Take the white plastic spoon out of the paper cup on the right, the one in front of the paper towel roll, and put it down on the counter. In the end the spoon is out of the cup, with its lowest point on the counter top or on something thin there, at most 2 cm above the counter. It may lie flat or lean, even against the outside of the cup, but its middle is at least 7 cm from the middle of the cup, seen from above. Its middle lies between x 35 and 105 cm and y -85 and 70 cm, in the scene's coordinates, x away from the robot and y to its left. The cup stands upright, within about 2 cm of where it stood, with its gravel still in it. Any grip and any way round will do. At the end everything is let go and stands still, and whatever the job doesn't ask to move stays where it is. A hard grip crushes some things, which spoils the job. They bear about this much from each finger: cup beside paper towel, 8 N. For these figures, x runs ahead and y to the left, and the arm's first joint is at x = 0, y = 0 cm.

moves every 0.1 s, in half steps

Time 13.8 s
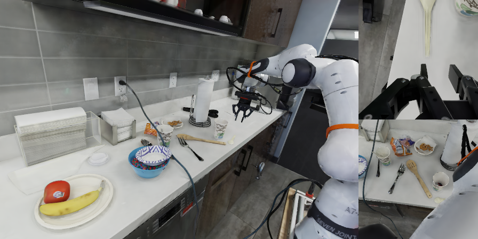C523 R613608518486596477414500550035e629513418

R502500496
hold
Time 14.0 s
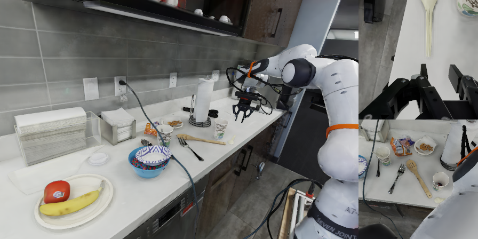C523 R614609518487596477414500550035e629513417

hold
R500496500
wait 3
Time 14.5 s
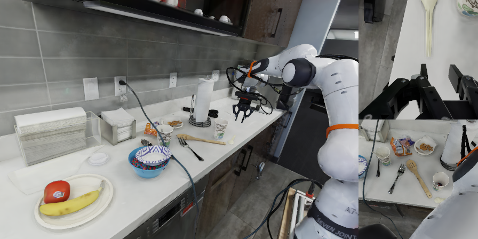C523 R614608518487596477414500550035e629512417

hold
hold
